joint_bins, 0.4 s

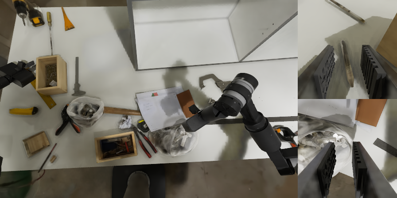R joints -41 67 50 -101 52 121 19, 464 -260 193, 0 0 -100, 51 -86 1, 17. L joints -126 -72 97 -38 -79 39 76, 797 543 26, 76 -41 -50, -48 -88 0, 28. Camera 381 -52 870, 25 -3 -97, -1 -100 3

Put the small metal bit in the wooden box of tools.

128 128 128 128 128 128 128 51 124 126 126 137 125 129 135 85
